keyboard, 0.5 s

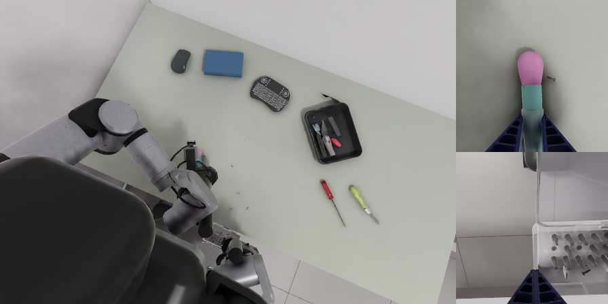R 35 927 -168, 0 100 0, -92 0 39, 2. L -101 867 91, -5 87 50, 99 0 10, 18. Camera 885, 0 99 16, 100 0 0

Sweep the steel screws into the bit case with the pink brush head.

R> d2 w3 x2 L> x18
